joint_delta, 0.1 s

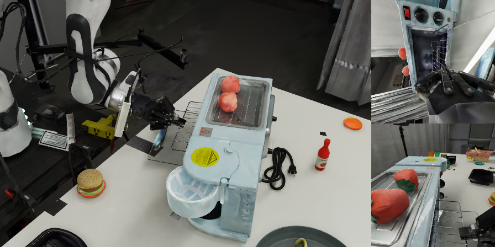R joints 35 27 15 -153 -150 105 83, 396 324 95, 89 33 -31, -29 -12 -95, 6. Camera 931 -453 860, -43 64 -63, 83 55 -1

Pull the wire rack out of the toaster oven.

R500499499500500499504494
